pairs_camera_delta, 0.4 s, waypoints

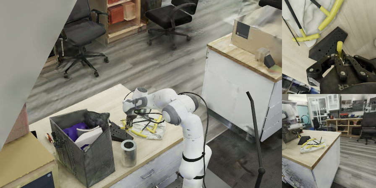R -98 228 2593, -31 75 59, 9 64 -76, 13. Camera 1827, 1 -81 -59

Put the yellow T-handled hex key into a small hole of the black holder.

position x=-1 y=-1 z=+3 rotation rx=+0.1 ry=+0.0 rz=-0.1 grip=-13
